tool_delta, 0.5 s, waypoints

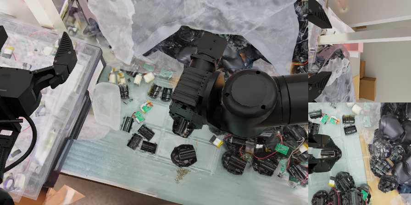R 79 718 180, 0 100 0, 91 0 -42, 21. L -210 493 297, 9 29 95, 99 1 -10, 108. Camera 750, 0 95 30, 100 0 0

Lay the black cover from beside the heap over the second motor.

R503501494500500500515
